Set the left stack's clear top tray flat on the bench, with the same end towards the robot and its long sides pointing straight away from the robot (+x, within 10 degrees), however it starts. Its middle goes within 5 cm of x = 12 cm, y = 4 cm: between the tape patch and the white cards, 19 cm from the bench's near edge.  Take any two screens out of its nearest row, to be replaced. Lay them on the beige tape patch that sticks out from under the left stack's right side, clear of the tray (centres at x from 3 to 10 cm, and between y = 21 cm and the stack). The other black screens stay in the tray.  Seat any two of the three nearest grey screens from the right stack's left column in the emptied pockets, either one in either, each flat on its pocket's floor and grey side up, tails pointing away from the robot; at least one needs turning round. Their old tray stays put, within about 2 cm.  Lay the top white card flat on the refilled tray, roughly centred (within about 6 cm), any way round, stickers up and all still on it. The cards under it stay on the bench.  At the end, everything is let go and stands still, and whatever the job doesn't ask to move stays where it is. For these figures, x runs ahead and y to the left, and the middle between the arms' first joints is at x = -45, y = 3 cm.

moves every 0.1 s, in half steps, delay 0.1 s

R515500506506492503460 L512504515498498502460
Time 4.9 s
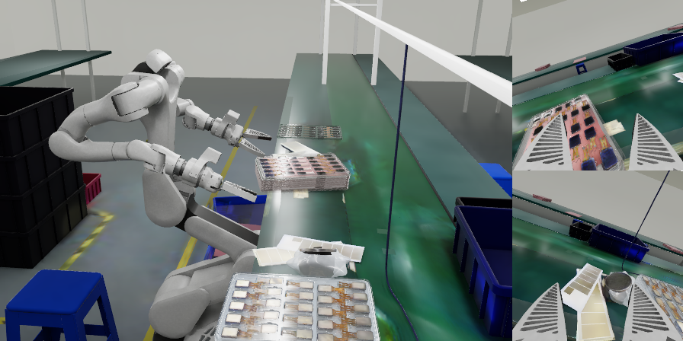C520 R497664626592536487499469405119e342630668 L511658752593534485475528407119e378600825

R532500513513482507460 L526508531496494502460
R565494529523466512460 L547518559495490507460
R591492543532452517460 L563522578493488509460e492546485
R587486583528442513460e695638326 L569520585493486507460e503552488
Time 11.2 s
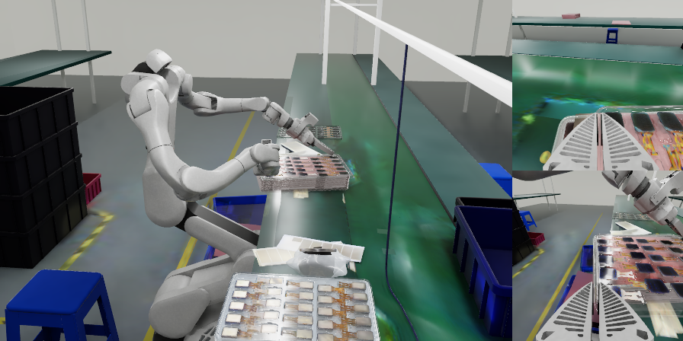C520 R505685739497551586600499505009e439653621 L589684807582557503504500400005e438620824

R497498456500506500493 L515488436500506498495
R497498456500506500493 L515488434500506498495
R499498450500506500493 L516490428500506498495
R499500456500506500493 L517490436498506498495
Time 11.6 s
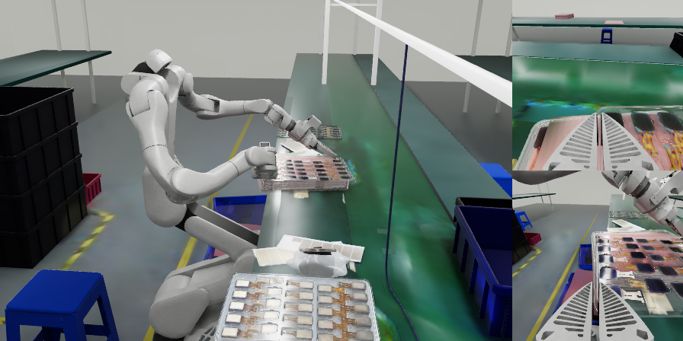C520 R505685730500551586600499501009e434652614 L591684794582557500500500400005e442623821

R497498456502506500493 L517490434498506498495
R497498450502506500493e472486461 L516490428500506498495
R497498456e478486464 L515488434500506498495
R499498454500504500493 L515488434500506498495
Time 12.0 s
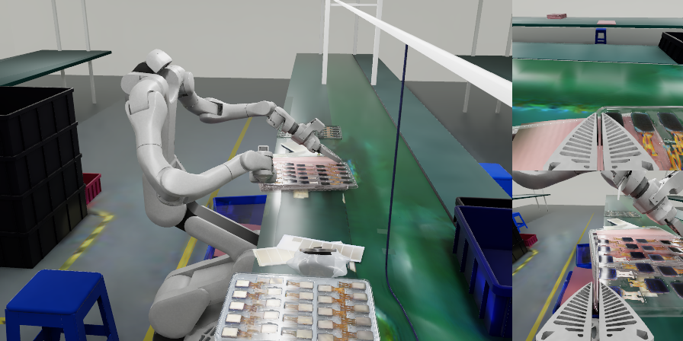C520 R505685721503551586600499497009e429651608 L593684782582557496496500400005e447626818

R499496450500506500493 L516488428500506498495
R495498456 L513490434500506500495
R496498458500506500493 L515488434500506498495
R497498452500506500493 L516488426500506498495
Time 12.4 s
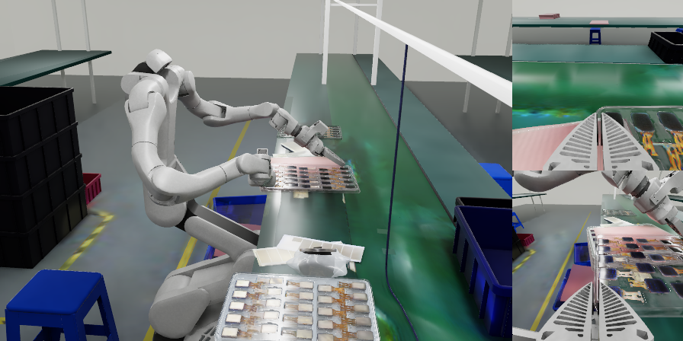C520 R504685711507551586600499493009e424648602 L596684769582557493492500400005e452629813

R497500458500506500493 L513488434500506498495
R497498458500506500493 L513488434500506498495
R497498452502506500493 L514492428500506500495
R497500456 L513492434498506500495
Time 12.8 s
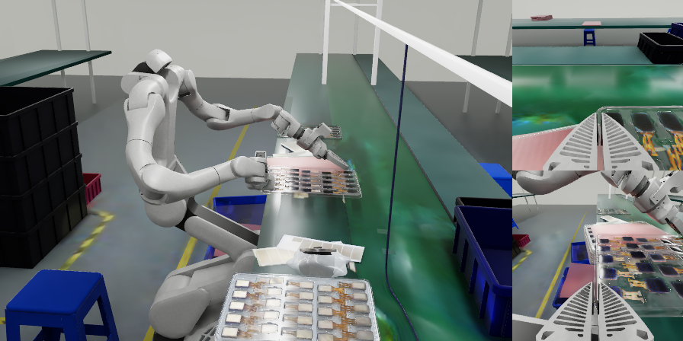C520 R504685702510551585599499489008e419645597 L598684756582557490488500401005e457632808

R497500456500504500493 L513490434498506498495
R499498452500506500493 L514492428500506498495
R497498458 L513492434
R497500458500506500493 L513492434500506500495
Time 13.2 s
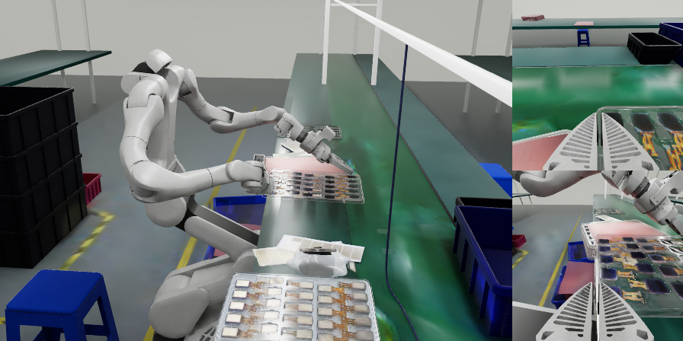C520 R504685693513551585599499485008e413642593 L600684743581557487485500401005e462634802

R499500452500506500493 L512492426500508500495
R497502458500506500493 L511492436498506498495
R497510456 L511498434498504498495
R499516450500506500493 L512506428500506498495
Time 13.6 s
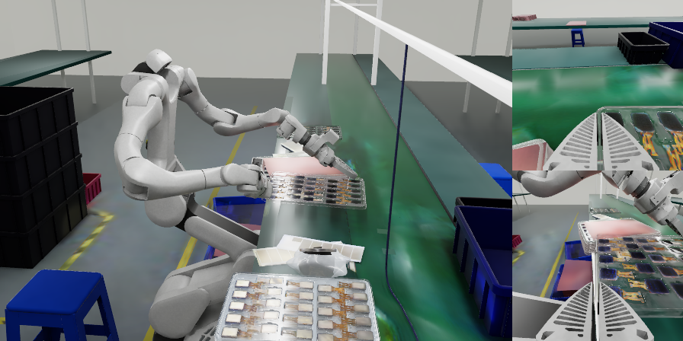C520 R504686684516551584598498482008e409639590 L601685731581557484481500402005e467635796

R502512460 L512502440
R500522462 L512512444
R503532455502502500493 L511524438498502498495
R501524468 L509516455
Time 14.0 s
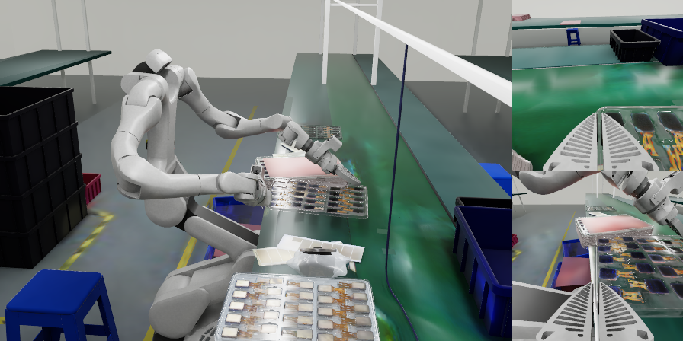C520 R504691675518551584598499479008e406638589 L603690719580557482478501402005e470637789

R501528474 L508516465
R503534472 L508524465
R501532476e502498500 L507524467
R502524484e504496498 L507516475
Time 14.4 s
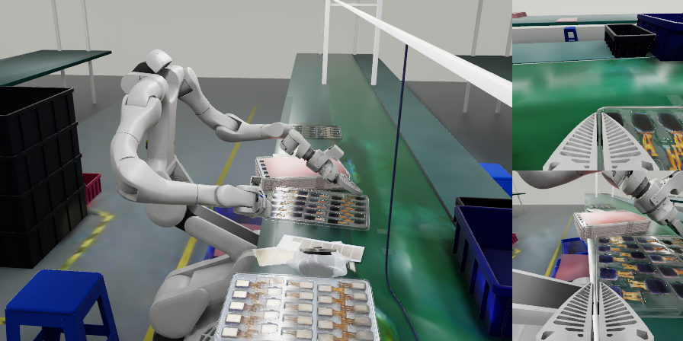C520 R504698670519551584598499479008e406639590 L603697713580557482478500403005e472638784

R504518485500502500493 L508514483
R505516491 L509512489
R504514496 L507506491
R502510498 L506502495
